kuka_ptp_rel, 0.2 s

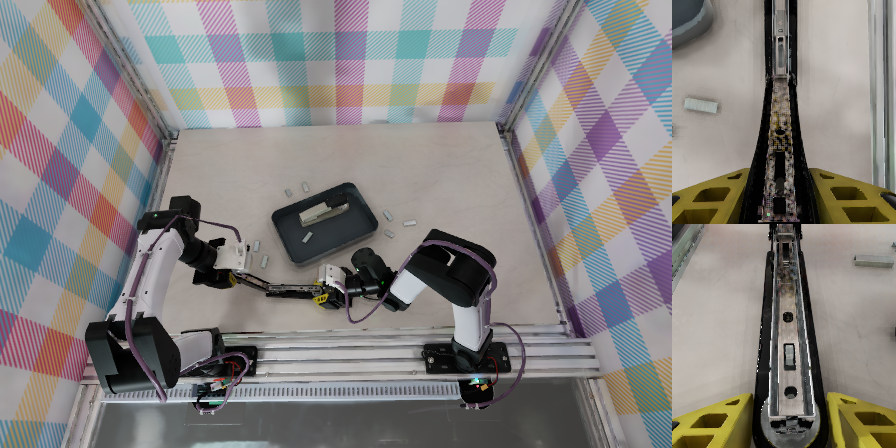R joints 52 111 28 52 -32 -17, 172 57 13, 3 90 -43, 100 -3 1, 36. L joints 5 69 55 -78 24 96, 177 252 130, -1 -40 -92, -100 2 0, 27. Camera -164 2 951, 50 0 -87, -1 -100 -1

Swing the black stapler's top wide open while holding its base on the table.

R: PTP_REL {A1 -0.06, A2 0.05, A3 0.02, A4 -0.06, A5 -0.06, A6 -0.11}
R: GRIP(23.5)
L: PTP_REL {A1 0.14, A2 0.31, A3 -4.18, A4 5.17, A5 -3.91, A6 0.12}
L: GRIP(20.3)
